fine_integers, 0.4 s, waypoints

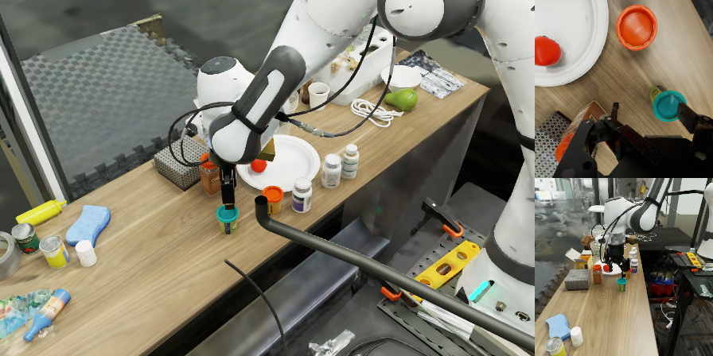R 554 208 75, -2 0 -100, -78 63 1, 75. Camera -88 680 912, 52 -48 -70, -68 -73 0
55369,20819,7545,13418,-28226,-72,7452

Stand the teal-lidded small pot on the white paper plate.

52808,23894,8203,13266,-28473,7,7418
